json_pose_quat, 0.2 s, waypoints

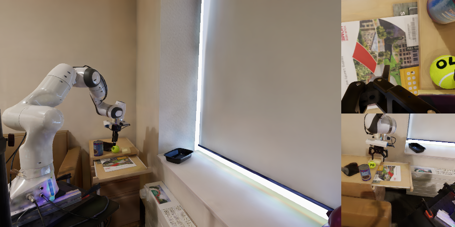R 635 207 96, -10 18 -98, 64 76 8, 86. Camera -374 -823 518, 88 45 -12, 46 -89 2
{"arm": {"position": [0.635, 0.207, 0.096], "rotation": [0.076, -0.339, -0.935, -0.068], "gripper": 0.086}}

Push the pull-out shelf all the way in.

{"arm": {"position": [0.553, 0.151, 0.105], "rotation": [0.137, -0.378, -0.900, -0.170]}}
